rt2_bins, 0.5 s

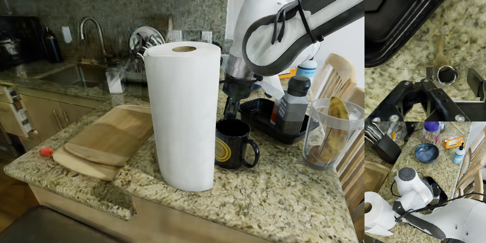R 617 149 23, 11 9 -99, -60 80 1, 52. Camera 270 566 373, 68 -51 -53, -60 -80 -2

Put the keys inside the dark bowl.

0 128 128 126 126 128 128 103
